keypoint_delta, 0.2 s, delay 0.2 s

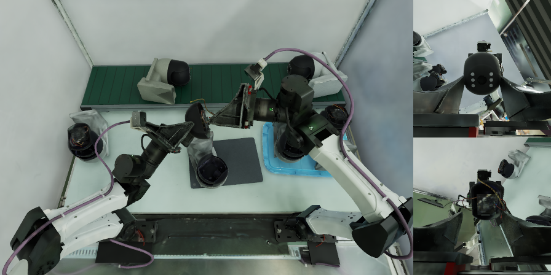R 16 552 378, -97 9 21, 19 84 50, 86. L -53 580 380, 61 -50 62, -19 -85 -50, 73. Camera 951, -2 86 51, 100 2 0

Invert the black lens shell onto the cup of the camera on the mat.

R513506520500516556522545488 L486502493539562515511496473
